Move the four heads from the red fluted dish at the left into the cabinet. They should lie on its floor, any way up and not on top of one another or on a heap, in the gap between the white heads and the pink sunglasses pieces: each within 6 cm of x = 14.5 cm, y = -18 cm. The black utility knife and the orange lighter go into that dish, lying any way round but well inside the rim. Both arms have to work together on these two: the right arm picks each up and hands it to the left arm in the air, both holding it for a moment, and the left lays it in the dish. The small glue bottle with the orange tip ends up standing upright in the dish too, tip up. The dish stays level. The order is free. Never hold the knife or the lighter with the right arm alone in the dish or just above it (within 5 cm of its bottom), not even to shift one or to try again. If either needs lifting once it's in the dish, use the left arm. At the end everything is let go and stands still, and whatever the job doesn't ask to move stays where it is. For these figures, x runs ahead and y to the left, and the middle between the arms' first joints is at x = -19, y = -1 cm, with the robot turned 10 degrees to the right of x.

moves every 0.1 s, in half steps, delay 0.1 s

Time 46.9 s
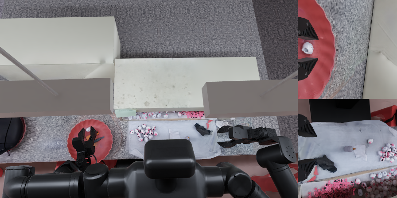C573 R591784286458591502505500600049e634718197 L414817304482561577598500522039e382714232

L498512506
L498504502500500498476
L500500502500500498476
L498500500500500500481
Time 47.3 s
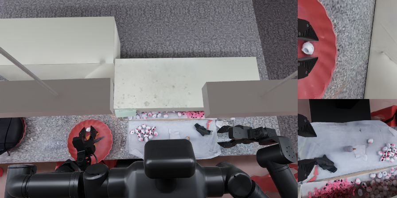C573 R591784286458591502505500600049e634718197 L414818304483562577598499522026e382716233

L498500500500500500489
L498500500500500500489
L498500500500500500489
L504470500500504500490
L508442498500506500490
L550432499502530500490
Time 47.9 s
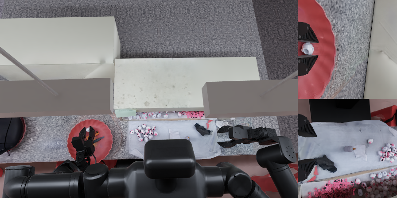C573 R591784286458591502505500600049e634718197 L414813304484562577598500520026e382710230

L592438495502556500490
L605454490500564500490
L609464488500566500490
L619476488502566500490
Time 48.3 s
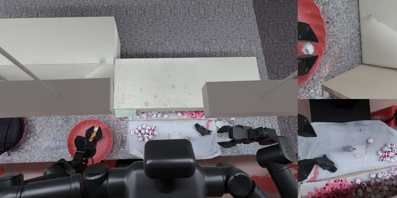C573 R591784286458591502505500600049e634718197 L435804301520562576597499475026e382699224

L623482489502566500490
L631486489502566498490
L633484491502568498490
L636486495504560498490
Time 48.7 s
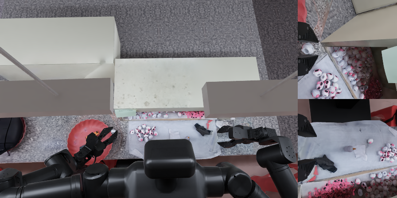C573 R591784286458591502505500600049e634718197 L458802298550562561578499437026e382699226

L636484499504552498490
L644488504502536496490
L641490516504520496490
L643494518504502494490
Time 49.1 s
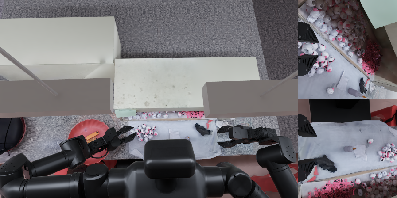C573 R591784286458591502505500600049e634718197 L488801298567561542554500416026e383715238

L639498524504486494490
L641502524502476494490
L639504526500470496490
L628506535498456498490
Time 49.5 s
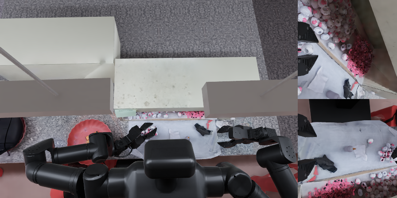C573 R591784286458591502505500600049e634718197 L515802305559559555568501427026e395739255

L618508544496446500490e652640580
L592510545492440502490e661620553
L566510548492438504490
L546516547490442501490
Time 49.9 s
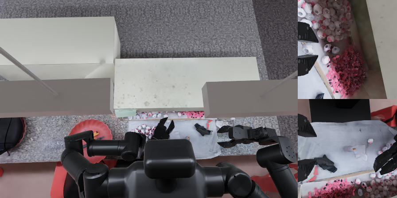C573 R591784286458591502505500600049e634718197 L531804314533561572590501457026e419762267

L540522544490446499490
L522542539494468502490
L514554529496490500490
L497552522e510514472
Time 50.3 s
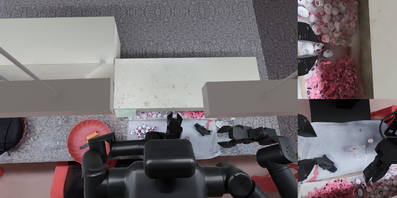C573 R591784286458591502505500600049e634718197 L538811324511565575599500485026e441772265

L501534510e510516468
L502520500498498500514
L502506500500498500505
hold
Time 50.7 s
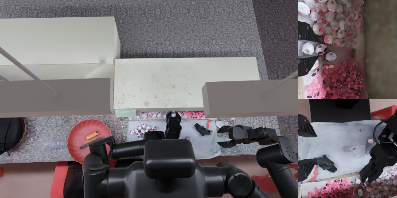C573 R591784286458591502505500600049e634718197 L538815325510565575599500486030e442774262

hold
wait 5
L499478490500502500500
L497454482
L502444460500522498500
